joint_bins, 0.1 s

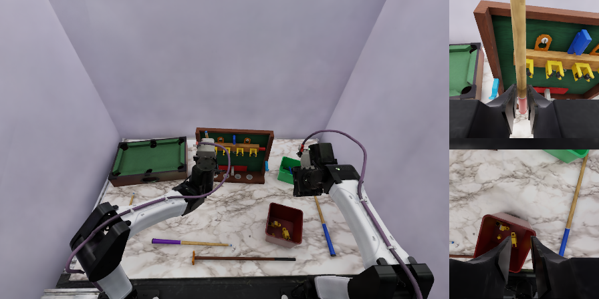R joints 1 76 73 -57 -2 -1, 298 -291 190, 50 5 -86, 6 -100 -2, 32. L joints -43 99 66 25 -40 -11, 439 37 224, 99 -5 -11, -4 -100 9, 13. Camera -96 -5 840, 68 -2 -73, -2 -100 1

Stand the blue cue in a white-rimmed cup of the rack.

120 132 129 124 127 121 93 128 132 124 146 128 135 0
